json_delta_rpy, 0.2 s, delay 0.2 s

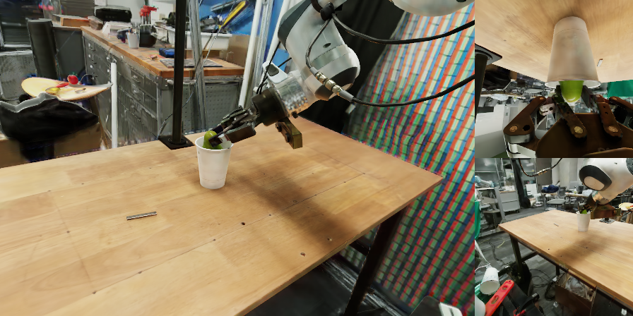R 660 21 122, 37 74 -56, -89 46 1, 37. Camera 128 382 394, 69 -57 -44, -59 -80 11

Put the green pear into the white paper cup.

{"arm": {"position": {"x": 0.6, "y": 0.4, "z": 0.5}, "grip": 0.00}}
